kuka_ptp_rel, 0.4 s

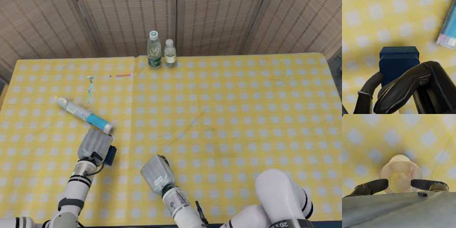R joints 74 -107 11 -109 -19 80 -87, 320 32 86, 0 0 -100, 69 73 0, 35, tips -14 99 119, -25 128 135, -30 87 92, -42 91 72, -59 88 68. L joints -42 -83 -17 -110 25 68 84, 400 232 103, 0 0 -100, 97 -25 0, 45, tips 6 90 122, 25 127 139, 32 81 94, 39 80 74, 53 87 60. Camera 204 -10 872, 40 1 -92, -1 -100 -1

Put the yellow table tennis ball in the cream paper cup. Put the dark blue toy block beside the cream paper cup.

R: PTP_REL {A1 -0.41, A2 -0.36, A3 -0.68, A4 0.93, A5 -1.03, A6 -0.62, A7 0.69}
R: GRIP(43.2)
R: SET_thumb({thumb_x -0.3, thumb_y -0.7, thumb_z 0.9})
L: GRIP(0.0)
